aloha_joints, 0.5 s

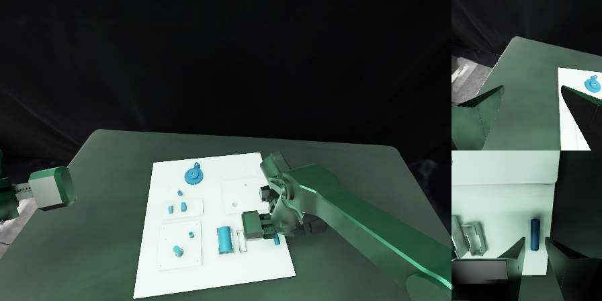R joints 21 109 75 -57 -1 10, 311 -127 38, -2 0 -100, 19 -98 0, 27. L joints 20 60 60 -42 0 0, 294 355 240, 69 25 -68, 34 -94 0, 78. Camera 151 -14 558, 63 6 -78, 9 -100 -1
[0.342, 1.054, 1.046, -0.737, -0.002, -0.004, 0.90, 0.371, 1.897, 1.301, -0.998, -0.009, 0.180, 0.32]

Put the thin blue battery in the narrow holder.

[0.342, 1.054, 1.046, -0.737, -0.002, -0.004, 0.93, 0.379, 1.920, 1.265, -0.941, -0.001, 0.178, 0.29]
